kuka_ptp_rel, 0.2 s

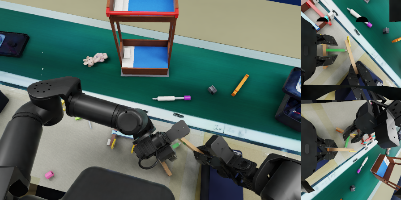R joints -80 -94 100 -148 -70 45 3, 290 -195 86, 25 43 -87, 86 -50 0, 14. L joints -70 24 -92 -115 132 40 74, 281 -82 46, 18 -19 -96, -72 -70 0, 42. Camera 126 -43 881, 38 10 -92, 25 -97 0

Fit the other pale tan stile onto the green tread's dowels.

R: GRIP(0.0)
L: PTP_REL {A1 0.81, A2 -0.19, A3 -1.11, A4 1.21, A5 -2.52, A6 -0.17, A7 -1.87}
L: GRIP(42.3)
